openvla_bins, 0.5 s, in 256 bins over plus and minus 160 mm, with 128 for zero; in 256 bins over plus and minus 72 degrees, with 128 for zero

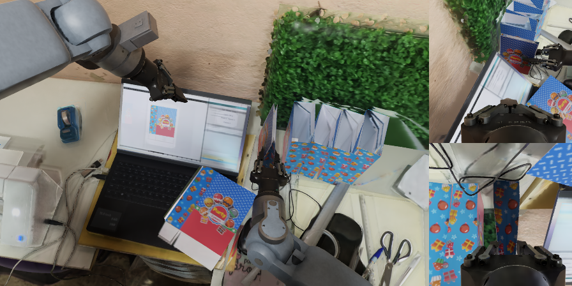R 146 20 932, 11 -65 75, -99 -11 5, 28. L -68 -97 785, 49 30 82, 19 88 -44, 0. Camera 930, 0 -49 -87

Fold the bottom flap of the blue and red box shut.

128 129 128 128 127 128 109 128 128 128 128 128 128 0
